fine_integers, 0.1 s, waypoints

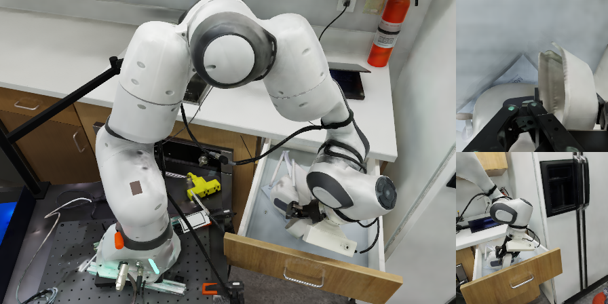R 408 69 45, -32 40 -86, -90 15 41, 50. Camera 168 -452 875, 5 70 -72, 100 -7 0
40754,6878,4502,18568,-23798,-8407,5022

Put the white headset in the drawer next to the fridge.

42067,4831,8403,18619,-23708,-8355,6984
